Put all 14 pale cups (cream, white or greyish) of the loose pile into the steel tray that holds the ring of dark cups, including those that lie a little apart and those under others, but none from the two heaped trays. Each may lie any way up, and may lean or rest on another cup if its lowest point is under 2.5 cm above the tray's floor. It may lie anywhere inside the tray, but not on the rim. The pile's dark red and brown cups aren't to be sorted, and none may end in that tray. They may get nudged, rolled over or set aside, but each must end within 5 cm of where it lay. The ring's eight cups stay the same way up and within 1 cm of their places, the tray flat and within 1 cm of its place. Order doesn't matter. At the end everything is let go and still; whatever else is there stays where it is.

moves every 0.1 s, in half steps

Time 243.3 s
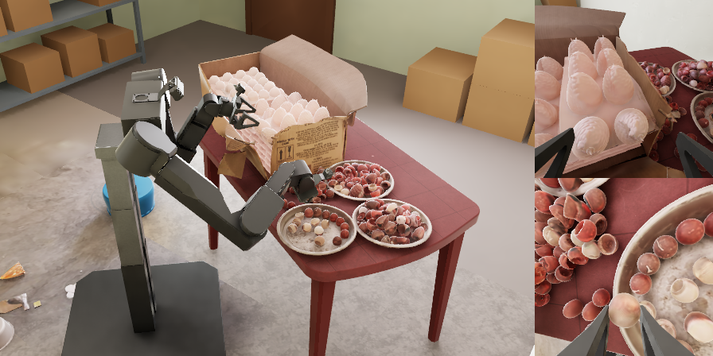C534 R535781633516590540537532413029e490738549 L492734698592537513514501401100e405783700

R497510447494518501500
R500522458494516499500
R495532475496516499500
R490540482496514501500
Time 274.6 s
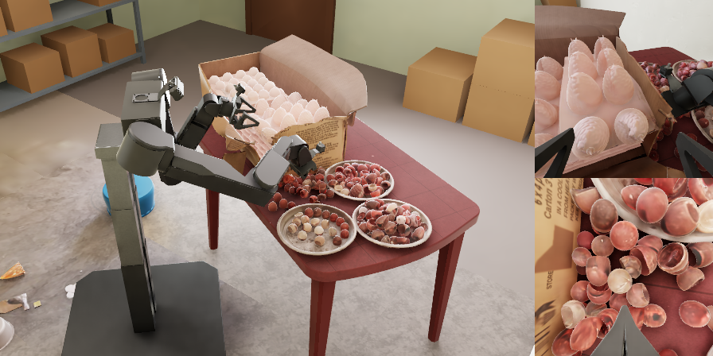C534 R536785674519594527556512418000e498729591 L492734698592537513514501401100e405783700

R489542509499496520500
R491538505499502518500
R500530498499504508500
R503524496
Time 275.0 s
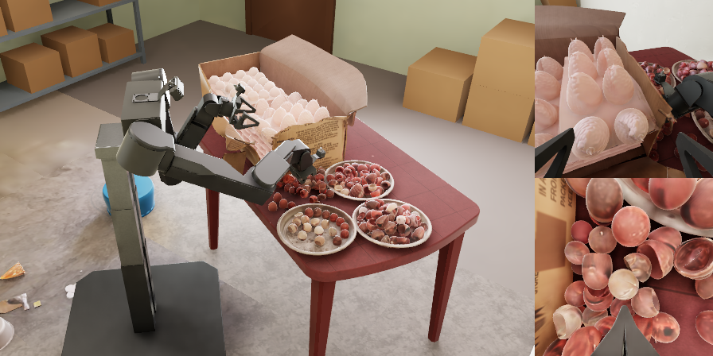C534 R535792674512596526556515419000e497730594 L492734698592537513514501401100e405783700

R500518498
R496510501
R503502496
R512502490
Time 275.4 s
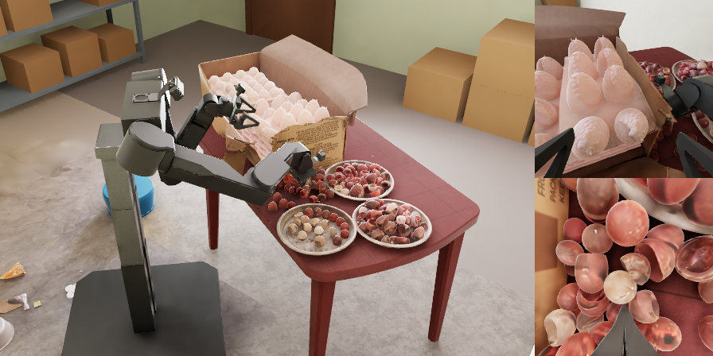C534 R535794674511596526557516419000e497731594 L492734698592537513514501401100e405783700

R516504484
R519504478
R519502480
R521500481
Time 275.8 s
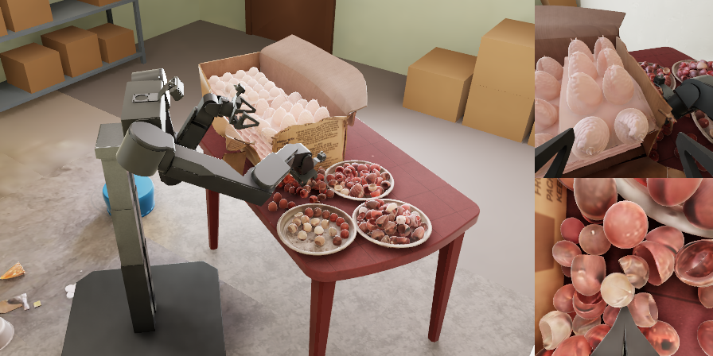C534 R536795674510596527558516420000e497731594 L492734698592537513514501401100e405783700

R524502475
R524502473502506500500
R522498475502506500500
R519498476502506502500
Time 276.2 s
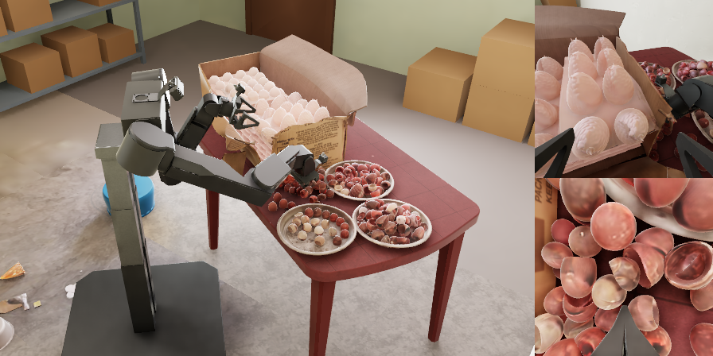C534 R537795673511596527558516420000e497731593 L492734698592537513514501401100e405783700

R515498482
R514496484
R514496484
R514496486
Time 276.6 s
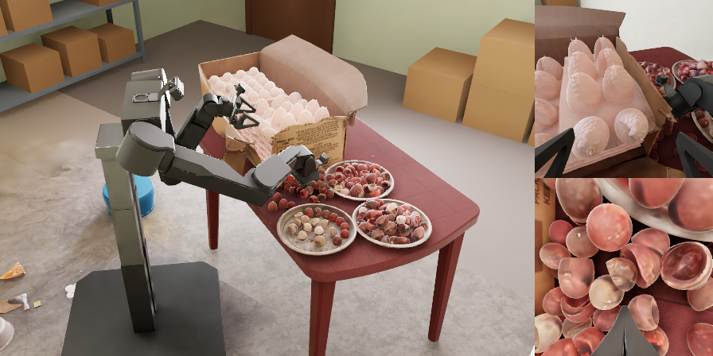C534 R538795672510596527557517419000e497731593 L492734698592537513514501401100e405783700

R512498486
R507498491
R504496499
R502496500
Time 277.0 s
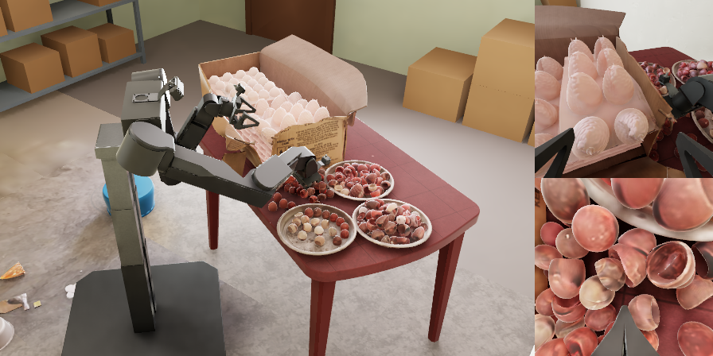C534 R539795670510596527556517419000e497731592 L492734698592537513514501401100e405783700

hold
hold
R503474505
R509452507
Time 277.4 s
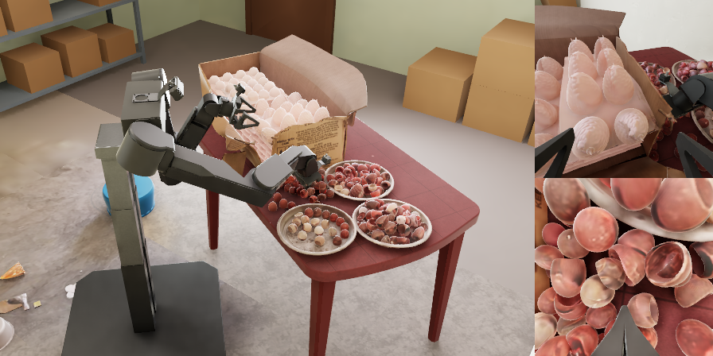C534 R539793670510596527555517418000e498730591 L492734698592537513514501401100e405783700

R511438510506504499500
R503444506512510500500
R490468501518516503538
R488484498524520503538
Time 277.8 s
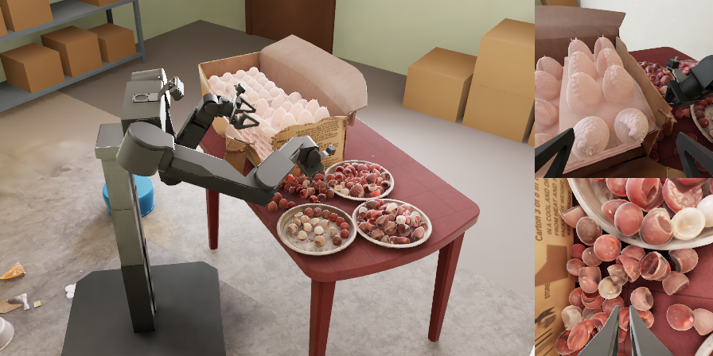C534 R542782671514593534546524415020e499729588 L492734698592537513514501401100e405783700

R480496499525522508528
R476500499525522510508
R483500508525522506500
R486504514525522506500
